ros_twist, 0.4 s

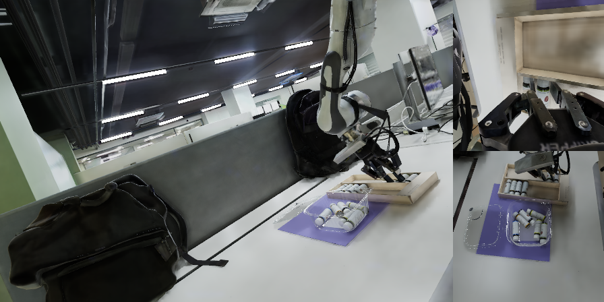R 461 -235 28, -43 2 -90, 90 -7 -43, 28. Camera 70 572 362, 85 -52 -5, -50 -79 -37

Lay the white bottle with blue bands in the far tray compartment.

twist: {linear: {x: 0.000, y: 0.000, z: 0.000}, angular: {x: 0.00, y: 0.00, z: 0.00}}
gripper: {position: 0.028}
